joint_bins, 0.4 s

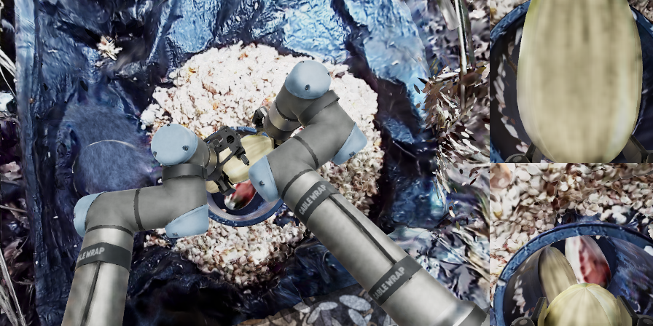R joints -70 -110 -90 -64 100 93, 630 -142 279, 3 19 -98, -95 -29 -9, 68. L joints -99 -109 -94 -62 78 63, 588 -7 267, 5 -23 -97, -96 -29 2, 77. Camera 344 1 1057, 31 -9 -95, -28 -96 0

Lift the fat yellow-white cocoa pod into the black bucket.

129 128 128 127 129 129 81 128 130 125 129 129 127 106
